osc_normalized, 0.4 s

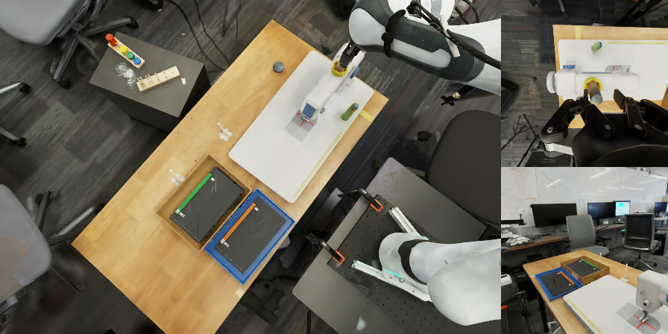R 531 -311 302, -3 2 -100, -5 100 2, 56. Camera 454 226 1007, 12 -14 -98, -76 -65 0

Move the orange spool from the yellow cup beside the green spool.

[-0.002, 0.003, -0.002, -0.006, -0.004, 0.000, -0.28]
